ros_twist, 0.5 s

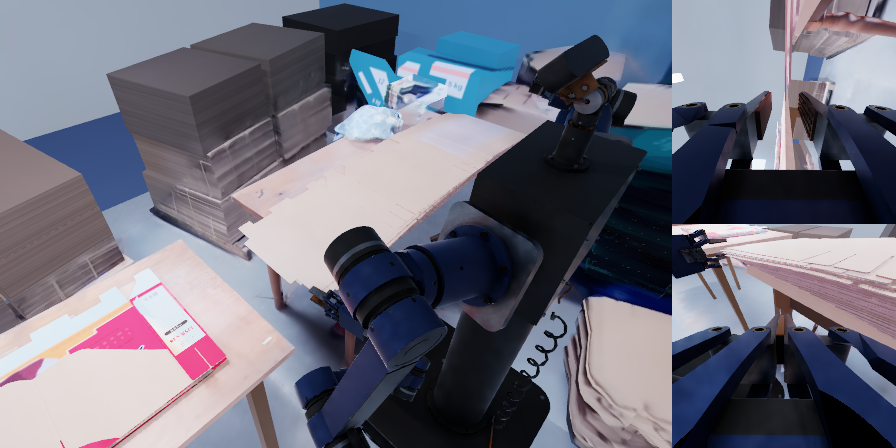R 242 -197 35, 61 61 -50, 71 -70 1, 0. L 363 223 18, 99 11 -1, 0 -9 -100, 29. Camera -173 690 887, 53 -55 -65, -71 -70 0

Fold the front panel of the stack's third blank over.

right_twist: {linear: {x: 0.000, y: 0.000, z: 0.000}, angular: {x: 0.00, y: 0.00, z: 0.00}}
right_gripper: {position: 0.000}
left_twist: {linear: {x: 0.000, y: -0.024, z: -0.040}, angular: {x: 0.02, y: 0.24, z: 0.00}}
left_gripper: {position: 0.030}
